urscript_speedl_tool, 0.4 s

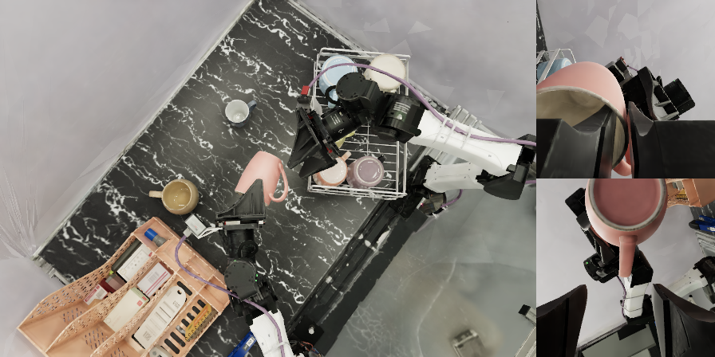R 61 727 125, -83 32 -46, 45 87 -20, 60. L -30 729 86, -6 -7 100, 12 -99 -6, 8. Camera 1057, 0 99 13, 100 0 0

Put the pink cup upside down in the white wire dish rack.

speedl(in_tool([-0.030, 0.003, 0.051, -0.01, -0.03, -0.02]), a=5) # right
rq_move(87) # right
speedl(in_tool([0.000, 0.000, 0.000, 0.00, 0.00, 0.00]), a=5) # left
rq_move(255) # left
